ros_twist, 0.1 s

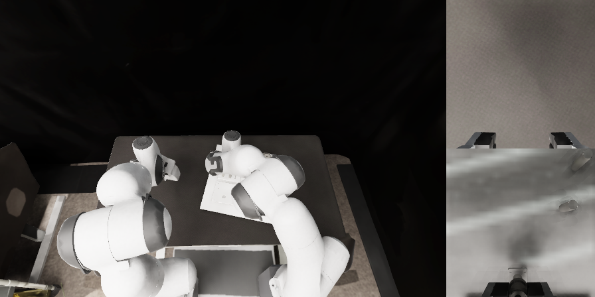R 546 -17 38, 0 0 -100, -24 -97 0, 13. L 423 311 181, 0 0 -100, -24 -97 0, 39. Camera -81 49 1200, 54 -2 -84, -3 -100 1

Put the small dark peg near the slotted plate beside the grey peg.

right_twist: {linear: {x: -0.009, y: -0.006, z: -0.031}, angular: {x: 0.00, y: 0.00, z: 0.00}}
right_gripper: {position: 0.000}
left_twist: {linear: {x: 0.000, y: 0.000, z: 0.000}, angular: {x: 0.00, y: 0.00, z: 0.00}}
left_gripper: {position: 0.040}
